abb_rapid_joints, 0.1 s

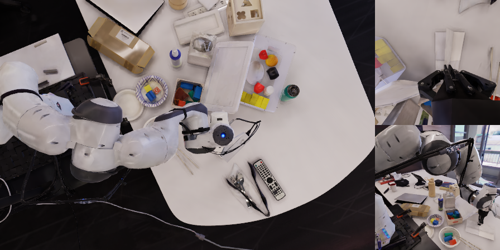R joints -48 60 18 -93 -26 151 -129, 577 -329 73, 7 3 -100, -93 -36 -7, 10. Camera 436 -316 1342, 3 6 -100, 92 -40 0
MoveAbsJ [-48.3,59.9,18.1,-92.9,-26.3,150.6,-128.8], vmax, fine, tool0;
g_MoveTo 9.5;

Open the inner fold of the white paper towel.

MoveAbsJ [-48.1,60.3,18.1,-92.5,-25.9,150.5,-128.9], vmax, fine, tool0;
g_MoveTo 0.0;
